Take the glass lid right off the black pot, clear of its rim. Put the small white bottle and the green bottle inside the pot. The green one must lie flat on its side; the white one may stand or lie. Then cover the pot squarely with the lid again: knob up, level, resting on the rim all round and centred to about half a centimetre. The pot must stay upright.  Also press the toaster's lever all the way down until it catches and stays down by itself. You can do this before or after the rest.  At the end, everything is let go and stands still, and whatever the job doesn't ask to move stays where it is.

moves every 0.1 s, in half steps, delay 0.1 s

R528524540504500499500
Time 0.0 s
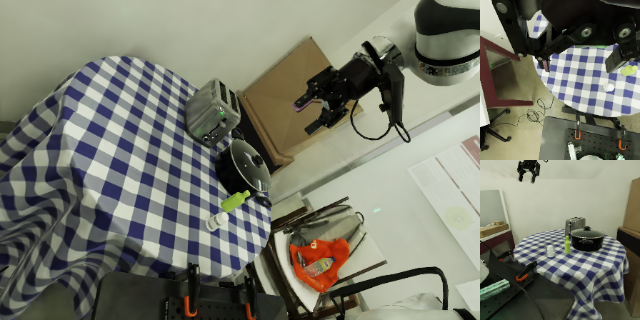C527 R575529367489594468407479469087e620450275

R556546580509500497500
R583568618513500493500
R598580636513500493500
R601582642513500493500
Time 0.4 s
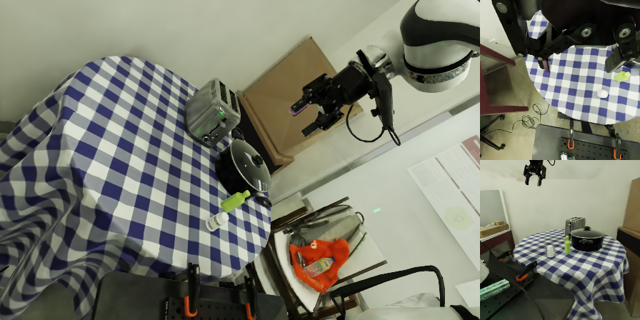C527 R581535377490596473407482469087e620450279

R598578645514498492500
R597576646514498492500
R594574646514496492500
R595572648514496492500
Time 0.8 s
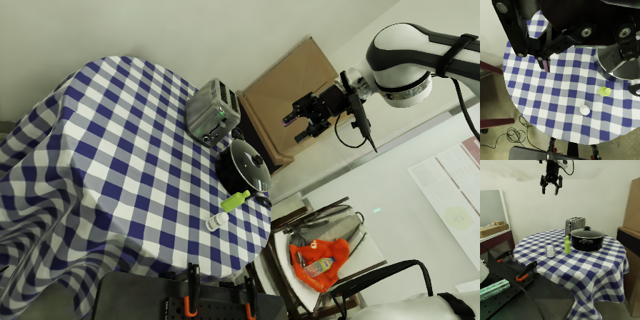C527 R596548397492598480406486470087e618452293

R598574648514496492500
R599574649516498490500
R599576649516498490500
R596576649514496489500
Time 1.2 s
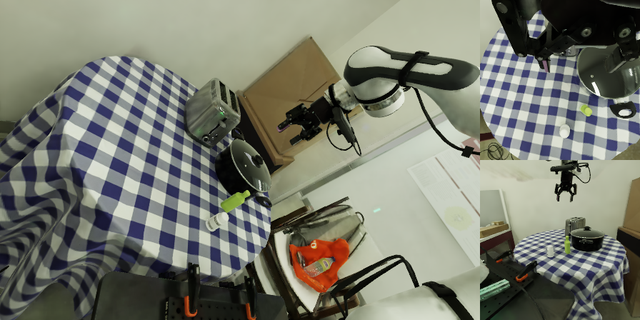C527 R611560419495599489405492470087e617458310

R596576649513496490500
R591570641513496490500
R584564631511496492500
R568552609510496493500
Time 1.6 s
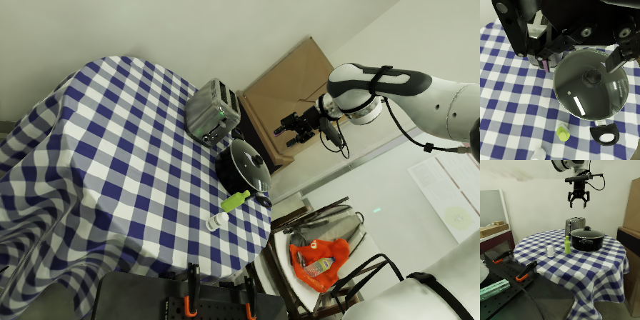C527 R624571437499600496405498470087e618466324

R554542592509496494500
R535524564506496497500
R519510543
R510500524
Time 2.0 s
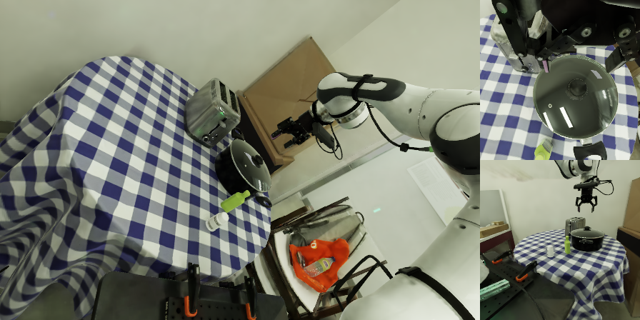C527 R630576446501600499405501469087e619472332

R504496516
R504496510
R504498507
R504500504
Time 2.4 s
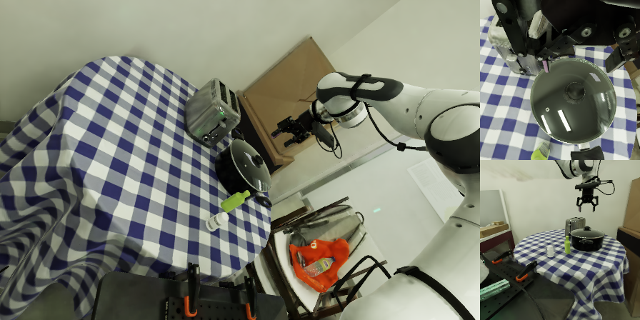C527 R631576448502600500405501469087e619473333

R503502503
hold
hold
hold
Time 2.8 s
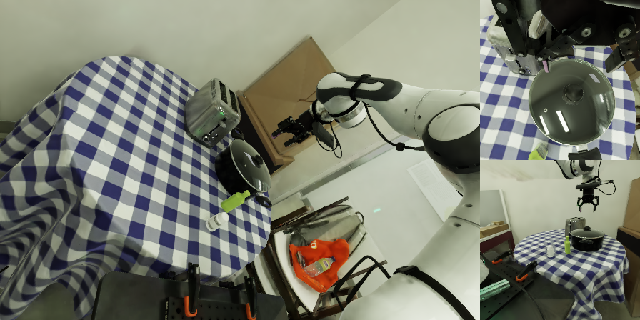C527 R631576449502600500405502468087e619474333

hold
hold
hold
hold
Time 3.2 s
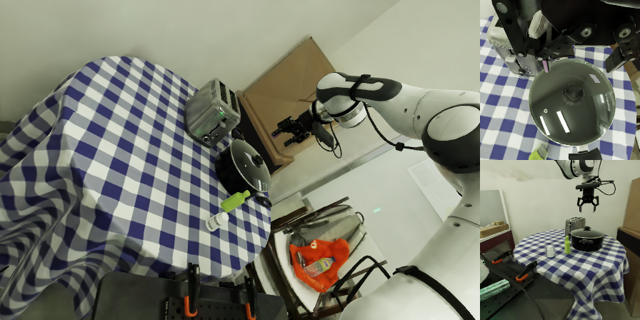C527 R631576449501600500405501468087e619474334

hold
R506534494
R510568490
R514600489500500500493
R517618489501500499493
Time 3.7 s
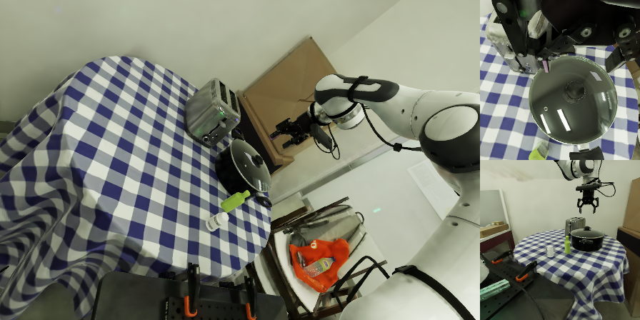C527 R632580448501600498405500468087e619475335

R516616490504500499493
R514604492
R510578493
R506556494
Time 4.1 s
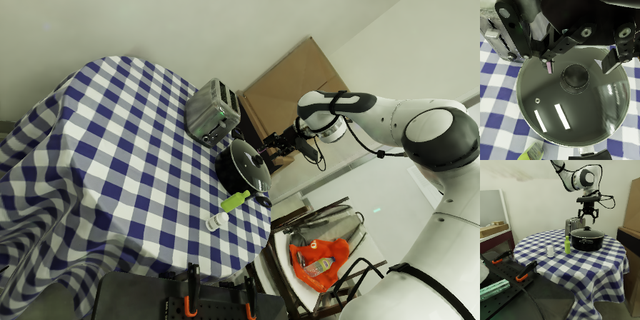C527 R634597447502600497405501468079e620480339

R500530497506500500500
R497512497506500500500
R496504499506500500500
R494500500506500500500
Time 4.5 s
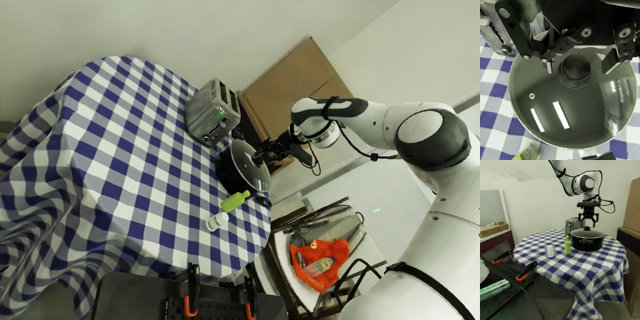C527 R635602446502600497405501468079e620482341

R494500500506500500500
R494500500506500500500
R494502497
R494500494
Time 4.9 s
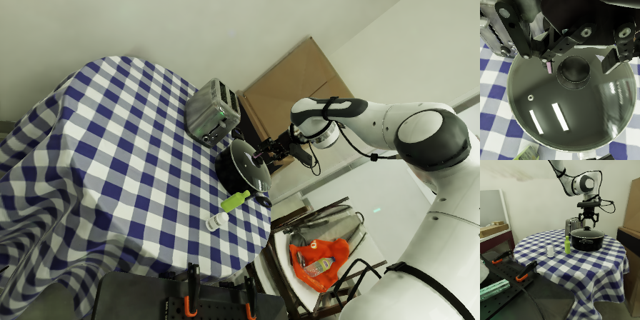C527 R636603447502600499405502468079e620482341

R494498491
R496494493
R499492496
R500494497
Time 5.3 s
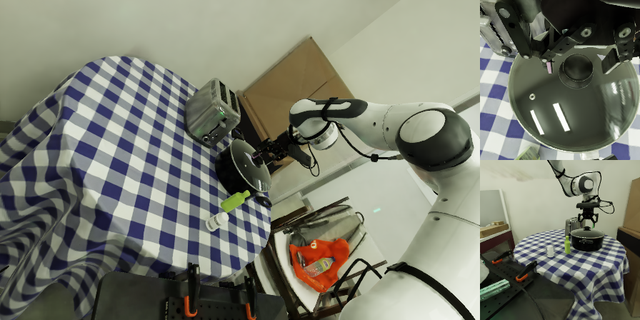C527 R635603446502600499405502468079e620482340

hold
hold
hold
hold
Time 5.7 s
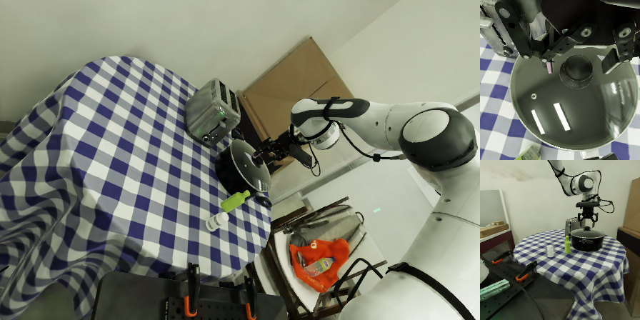C527 R635602446502600499405501468079e620481340

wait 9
R501502501500500500460
R501500501500500500460
R501502501500500500460
R501502501500500500460
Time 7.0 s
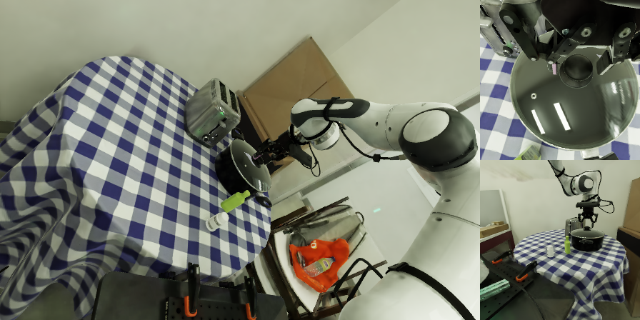C527 R635602446501600499405501468061e620481340

R500502503500500500460
R500502503500500500460
R500502503500500500460
R500502503500500500460
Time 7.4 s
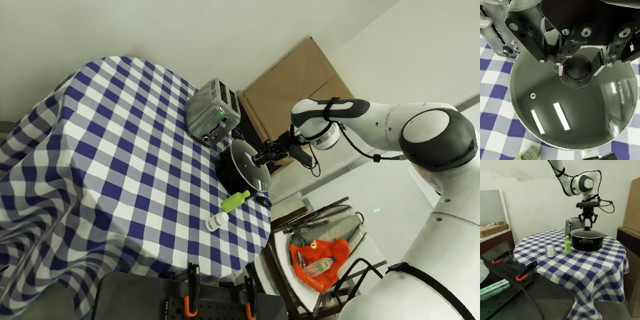C527 R635602446501600500405501468048e620481340

R500482503
R500464503
R500446503
R500428503
R500402500
R500382497
R483362483
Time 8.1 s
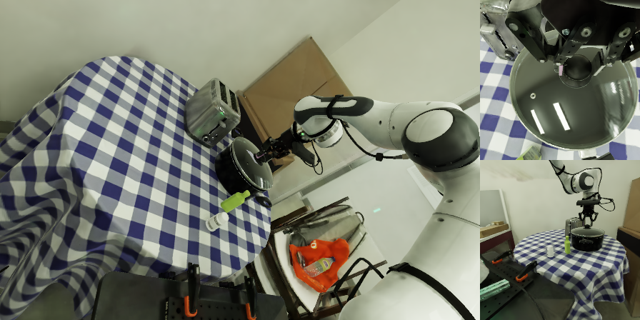C527 R634596447501600500405501468048e620478338

R468350470
R433368446
R400392424
R376434403
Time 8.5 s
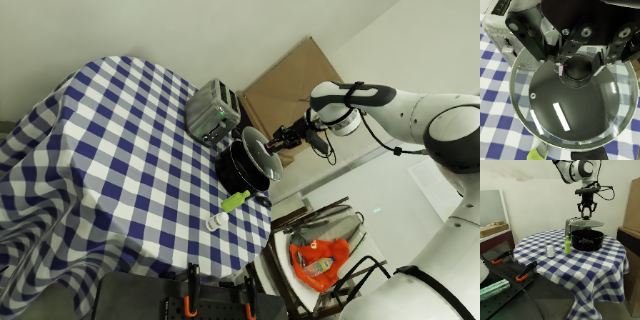C527 R630582446501600500405501468048e619473332

R368466389
R371490386
R378504390
R386514396
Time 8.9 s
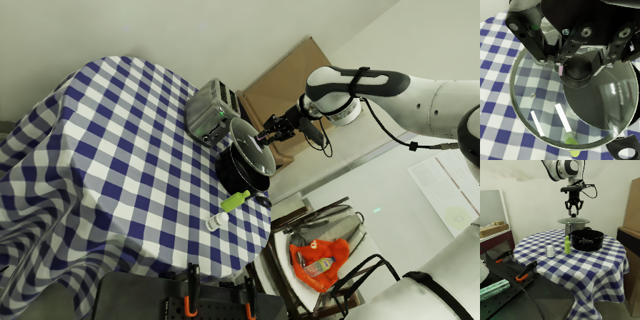C527 R607580431501600497405500467048e614465323

R390518400506502497490
R393526406506502497490
R395534410507502499490
R406550419507502499490
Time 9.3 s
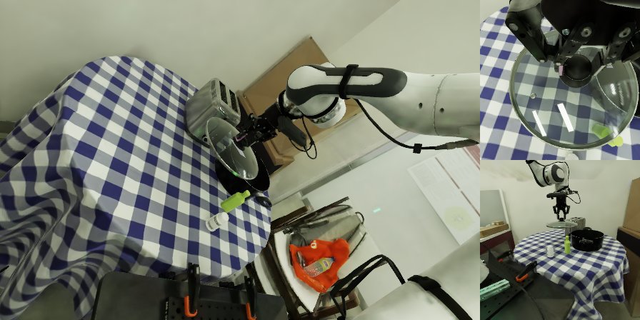C527 R591587420501600497406500467048e610463319

R416566426506502500490
R442588447504502499490
R463608466
R486620489504504499490
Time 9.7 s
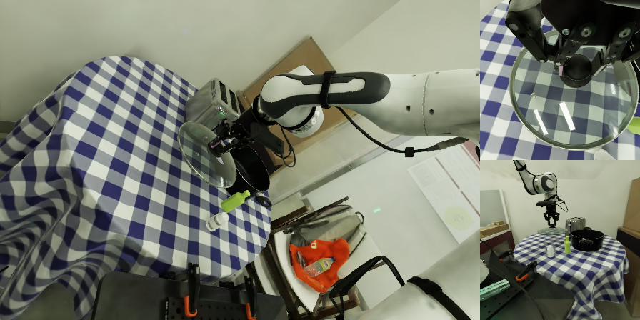C527 R576603408501600497406500467048e605465321

R499622501504504499490
R501604510504502499490
R501582513506502500490
R498554518506502500490
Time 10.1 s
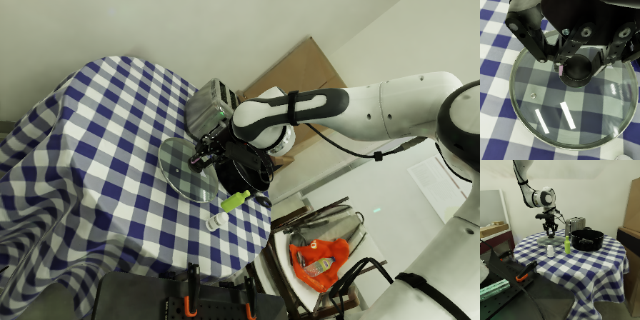C527 R576623405502600497406501467048e601472329

R497534523506502500490
R496510524
R496500521
R497500517
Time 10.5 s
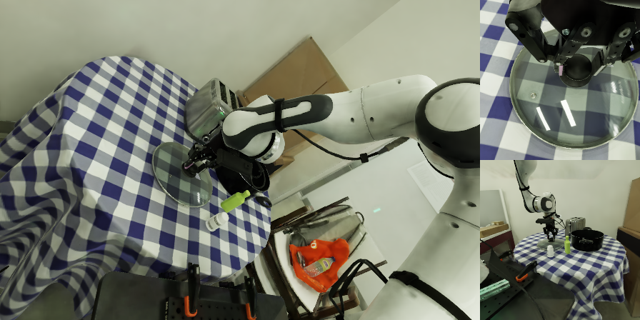C527 R576627406502600498406501467048e600476332

R498500516
R498500513
R500500511
R501500507
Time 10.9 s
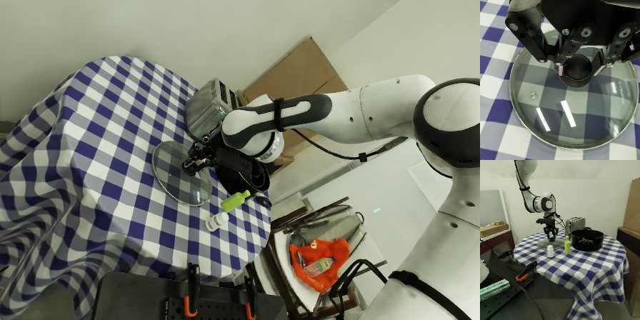C527 R576627407501600499405501468048e600476333

R501500504
hold
hold
hold
R503500500501500499528
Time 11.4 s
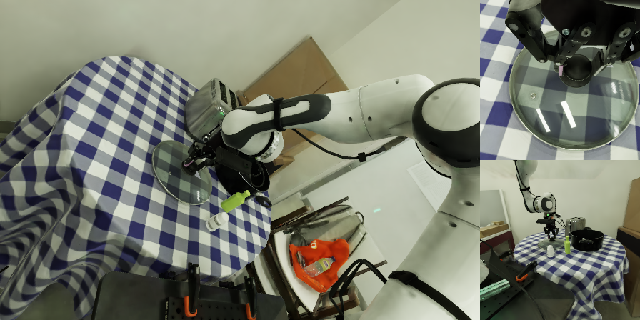C527 R576627408501600500405501468048e600476333

R503502500500500500528
R503500500500502500528
R501500496499500499520
R500482494497500500511
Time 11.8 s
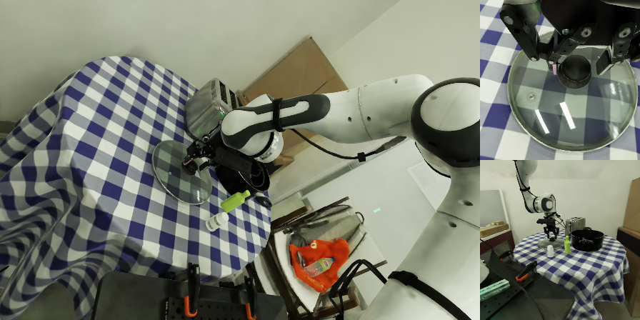C527 R576627409502600500405502468069e599476333

R499464493
R509448486
R519432473
R546430444496506499500
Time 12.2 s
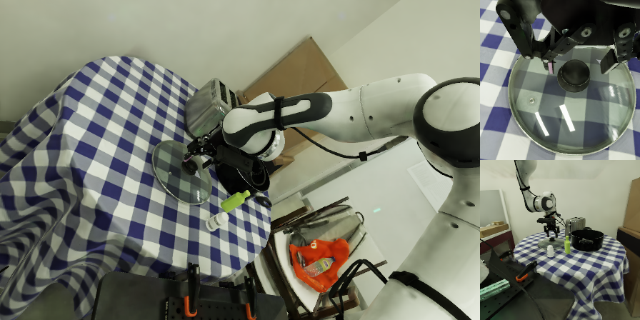C527 R576624410501600502405502468075e600475331

R570432414494510500500
R597438382494518500506
R613442364494522500506
R620444357497526503507
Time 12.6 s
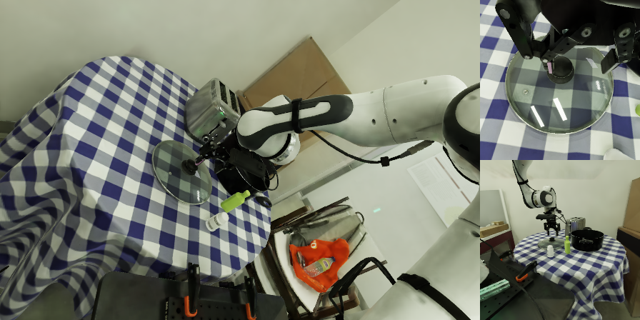C527 R585618403503600501404503474079e604468325

R620448354499526504500
R610456361499524504506
R599464369501524504500
R573482394501516504500
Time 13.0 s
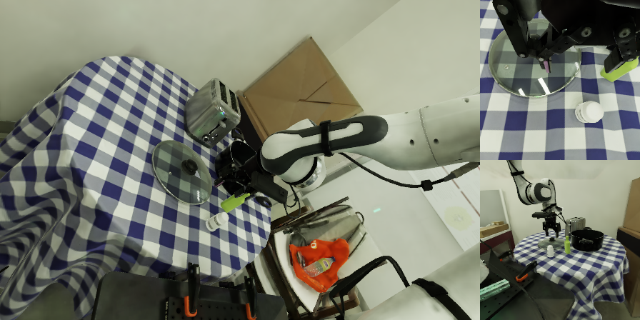C527 R603613387503600499401503487086e611460314

R554500416501508504500
R530502442
R516500462
R507494476
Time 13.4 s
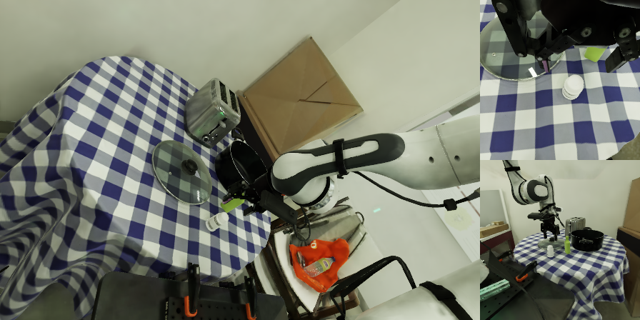C527 R611614376502600499400502494087e615457308

R503490483
R503488486
R503488486
R503490486
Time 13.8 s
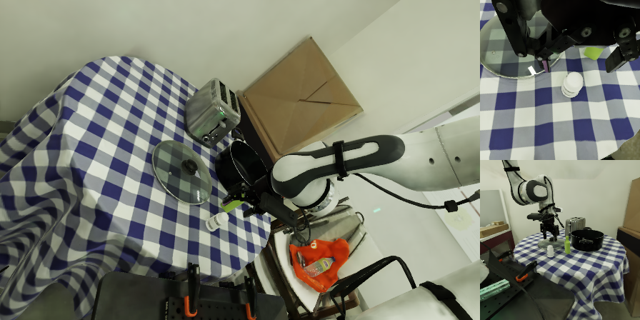C527 R611614376502600499400502493087e615457308

R500490489
R499494493
R497498497
R497500500
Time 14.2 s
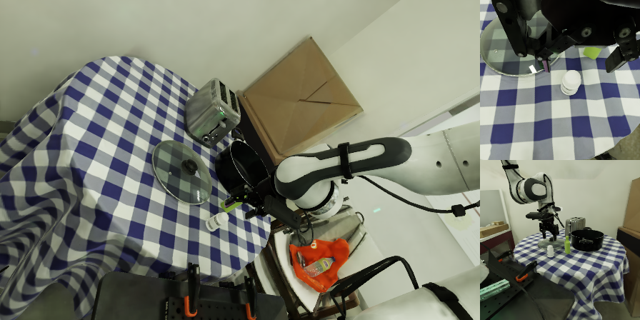C527 R612612374501600499400501492087e616456306

hold
R499504501
R500504503
R500504503
R500504503
R500504503
R500504503
R500504503
R500504503
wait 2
R500500503
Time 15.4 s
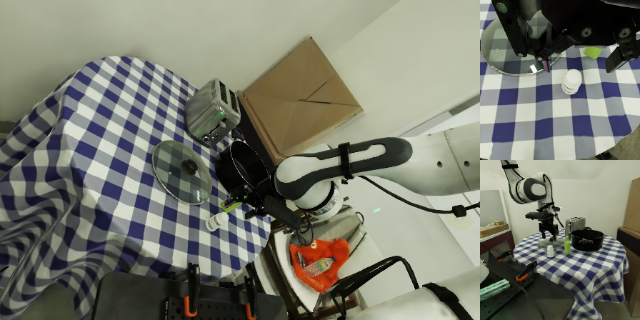C527 R612613374501600499400501492087e616456306

R500500506
R499500504
R500500503
hold
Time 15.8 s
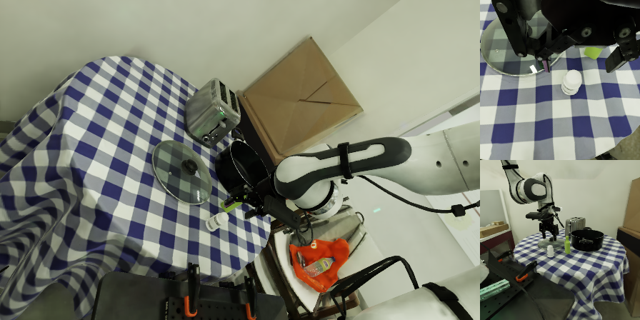C527 R612613374501600499400501492087e616456306

hold
R499528499500502500491
R499558499500502500491
R499578496500500500486
R501586496499498499493
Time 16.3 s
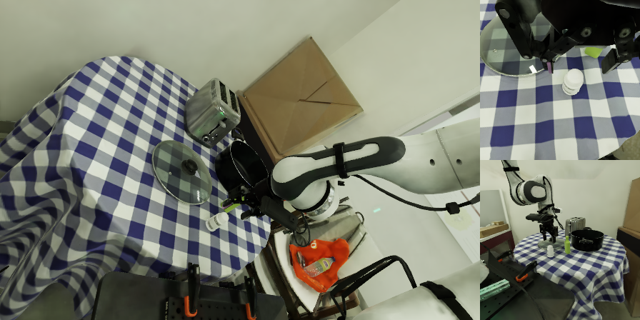C527 R611617374501600500400501494076e615458311

R504574499499496499492
R503558503
R503534506
R503516506
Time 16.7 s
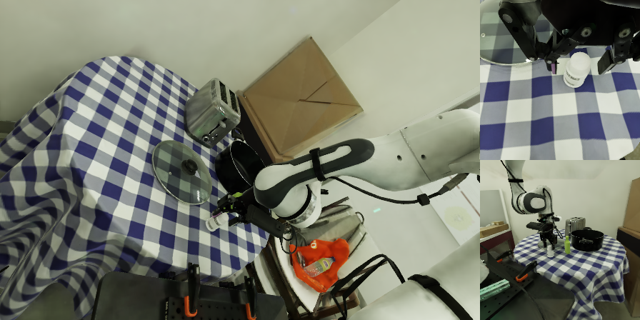C527 R611626373501600499400501493068e613463320

R503504506
R503498503
hold
hold
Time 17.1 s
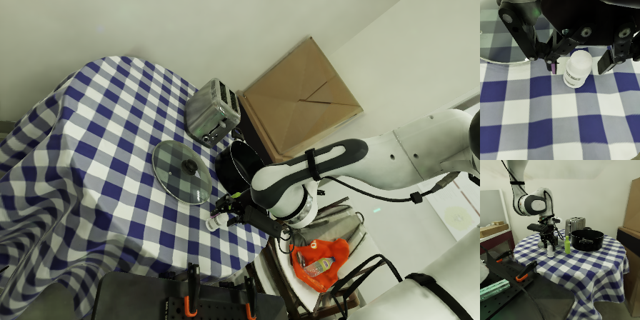C527 R611628374501600499400501492068e613464322

hold
hold
hold
hold
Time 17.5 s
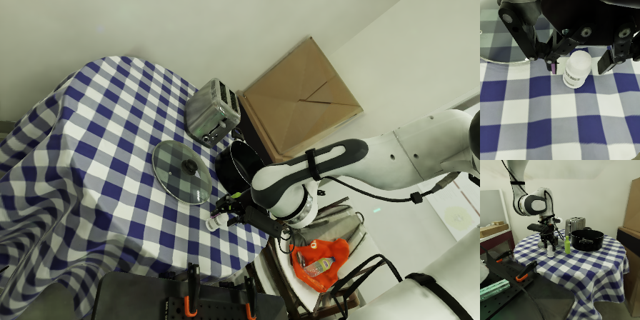C527 R611628374501600499400501492068e613464322

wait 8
R500498497500500500460
R500496500500500500460
R500498500500500500460
R500498500500500500460
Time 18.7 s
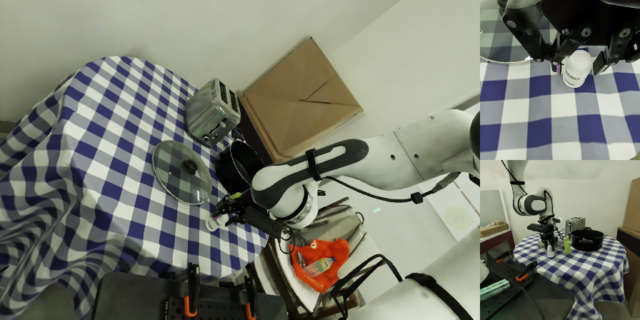C527 R611628374501600499400501492045e613464322

R500500500500500500460
R500500500500500500463
R500500500500500500463
R500500500500500500463
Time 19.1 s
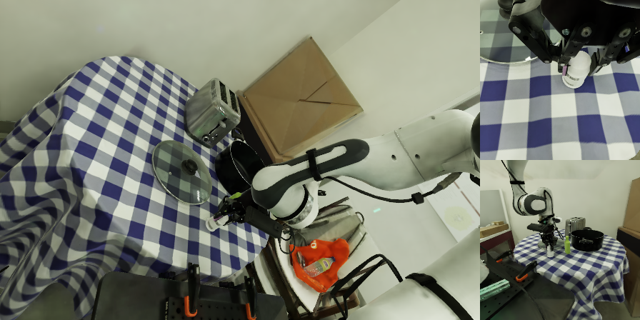C527 R611628374501600499400501492037e613464321

R500448500
R501394501
R503348511
R504316518
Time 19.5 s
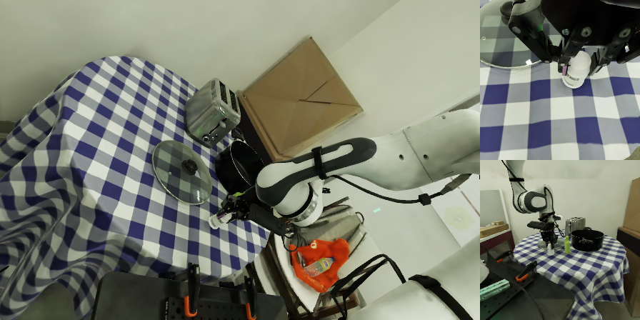C527 R612619376501600500400501491037e615460313

R510320544
R518334567
R532378606497500497490
R540418637496498496490
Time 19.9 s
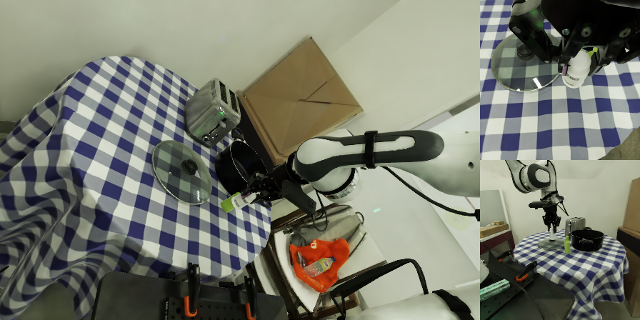C527 R613594384498600502400499491037e619453297

R548470663493496493490
R552510676493494493490
R554544686490494493490
R552562690490494493490
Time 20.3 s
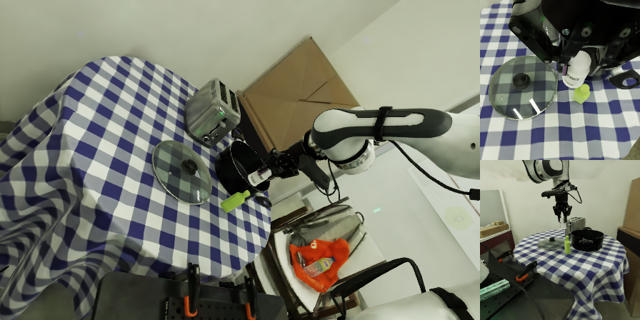C527 R618586406499600504401499489037e618456304

R552570693490494493490
R551572694490494496490
R547576693492492497490
R544580693492492497490
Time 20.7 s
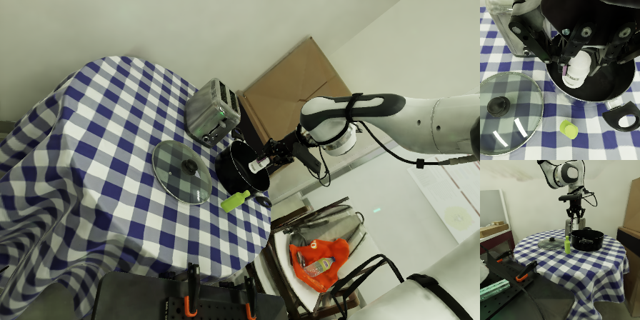C527 R626592431501600502401501487037e616468325

R540596686493492499490
R535610678493494499490
R526634637493496499490
R516652599493496499490
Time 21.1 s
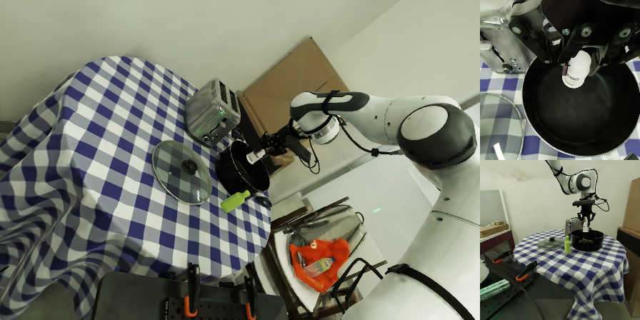C527 R631601451501600502401501485037e617483341

R507646558493496499490
R500632534494498500490
R498600524
R498578521
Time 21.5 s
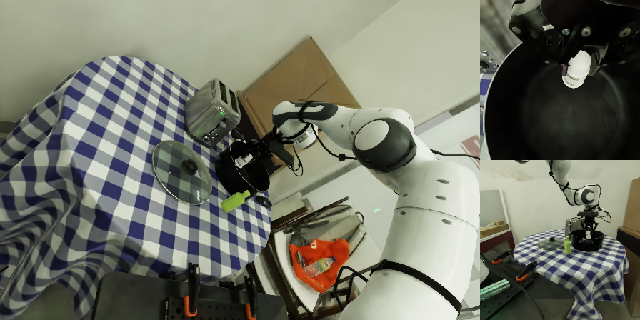C527 R632620458501600499401501484037e618500351

R500552520
R500536517
R500528514
R500524511
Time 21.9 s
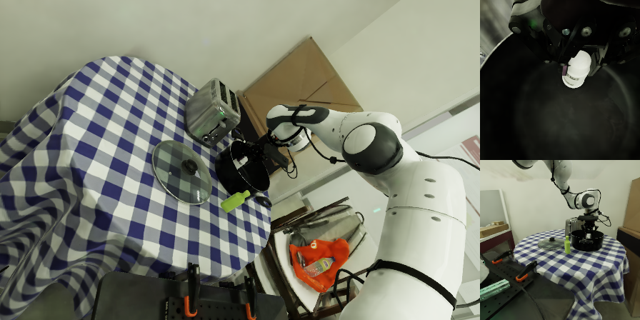C527 R632624460501600499401501484037e619505353

R500524508
R501520504
R501512504
hold
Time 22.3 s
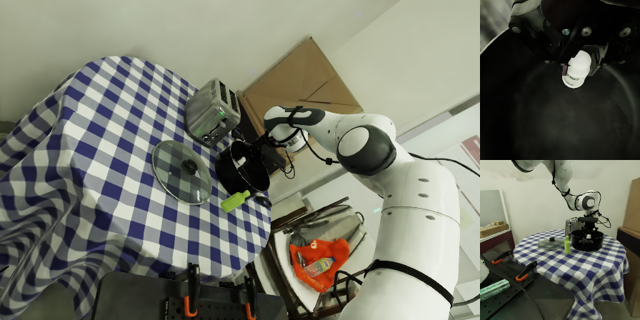C527 R632627461501600499401501484037e619507354

hold
R501500496
R500500494
R500500494
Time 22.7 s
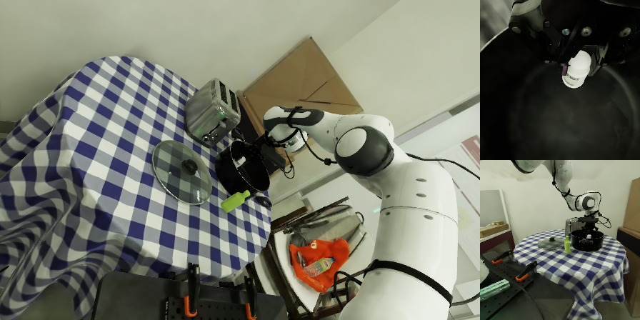C527 R632627462501600500401501483037e619508354

R500500494
R500500494
R500500494
R500500494
R500500494
R500500494
R500500494
R500500494
R500500494
R500500494
R500500494
R500500494
R500500494
R500500494499500499521
R500500494499500499521
R500500494499500499521
R501496499501500499513
